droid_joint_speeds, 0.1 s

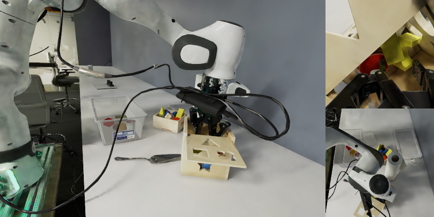R joints -11 21 -17 -105 16 121 -52, 569 -254 87, 2 15 -99, -27 95 14, 45. Camera 217 -640 351, 43 85 -31, 90 -44 4

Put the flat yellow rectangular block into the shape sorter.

[-0.01, -0.09, -0.01, 0.06, -0.05, -0.15, 0.03, 0.48]
